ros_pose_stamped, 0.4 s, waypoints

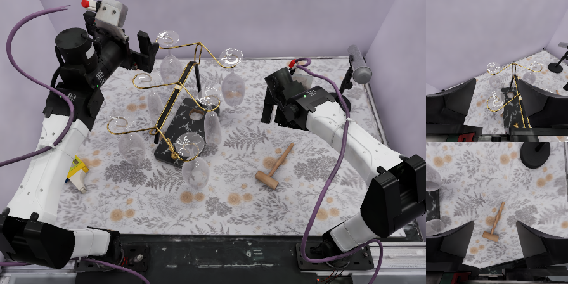R 339 -195 186, 62 -20 -76, -27 -96 4, 91. L 407 188 430, 91 -42 -3, -42 -90 -9, 92. Camera -190 3 940, 52 2 -85, 0 -100 -2
right_pose: {position: {x: 0.3386, y: -0.1949, z: 0.1863}, orientation: {x: 0.930, y: -0.122, z: 0.340, w: 0.064}}
right_gripper: {position: 0.0911}
left_pose: {position: {x: 0.4065, y: 0.1880, z: 0.4298}, orientation: {x: 0.695, y: -0.184, z: 0.685, w: 0.118}}
left_gripper: {position: 0.0916}

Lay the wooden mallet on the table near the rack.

right_pose: {position: {x: 0.2780, y: -0.1864, z: 0.0932}, orientation: {x: 0.877, y: -0.293, z: 0.362, w: 0.124}}
